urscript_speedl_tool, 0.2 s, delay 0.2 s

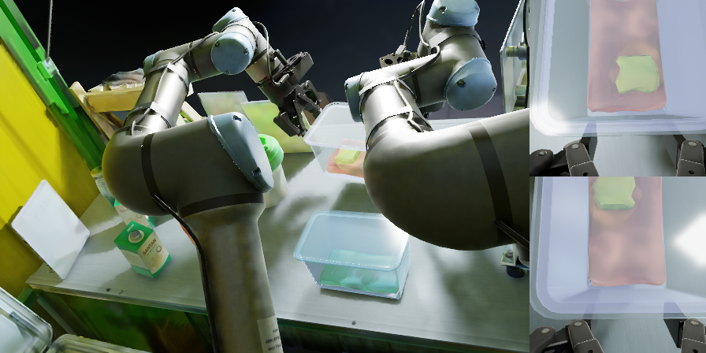R 76 708 907, -34 92 20, 52 1 86, 61. L -108 702 1018, 37 90 -23, -52 0 -86, 60. Camera 866, -20 60 77, 95 32 0

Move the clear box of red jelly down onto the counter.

speedl(in_tool([-0.020, 0.000, 0.042, 0.00, 0.00, 0.00]), a=5) # right
rq_move(80) # right
speedl(in_tool([-0.021, -0.003, 0.037, 0.00, 0.00, 0.00]), a=5) # left
rq_move(80) # left
